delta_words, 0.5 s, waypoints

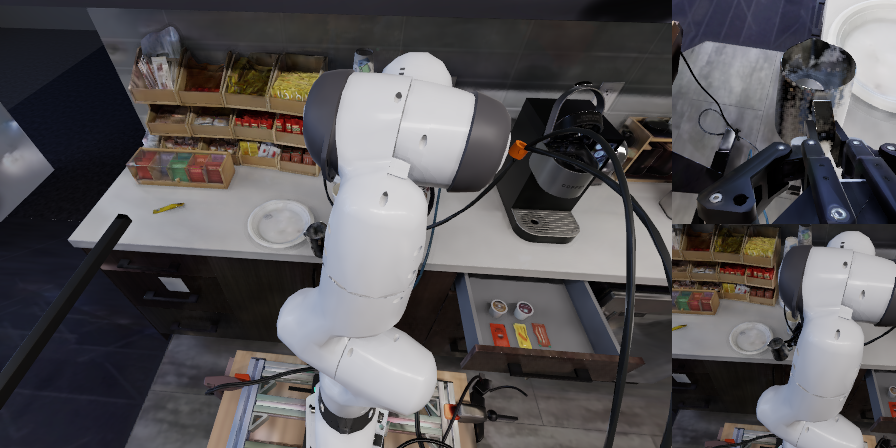R 6 723 627, -69 72 -7, -9 1 100, 15. Camera 852, 0 74 67, 100 0 0

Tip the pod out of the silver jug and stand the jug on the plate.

R right 70 up 1 near 30 ccw 1 tipright 1 close 15
